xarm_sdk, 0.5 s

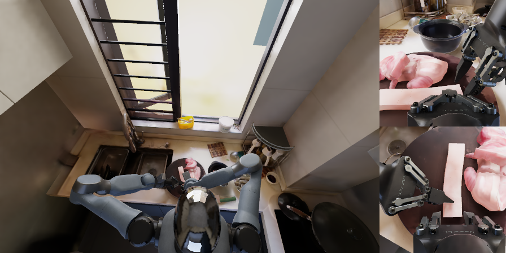R 325 63 280, 31 15 -94, 45 -89 0, 44. L 347 78 278, 23 -79 -57, -96 -28 0, 0. Camera -56 25 1433, 64 4 -76, 8 -100 2
right.set_servo_cartesian([325.4, 62.8, 280.4, 180.0, -20.0, 27.0])
right.set_gripper_position(363)
left.set_servo_cartesian([347.3, 77.5, 278.0, -180.0, -55.2, -73.6])
left.set_gripper_position(0)

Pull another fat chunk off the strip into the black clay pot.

right.set_servo_cartesian([326.9, 63.6, 264.6, 180.0, -19.9, 27.3])
right.set_gripper_position(285)
left.set_servo_cartesian([348.0, 77.3, 271.1, -180.1, -55.2, -73.6])
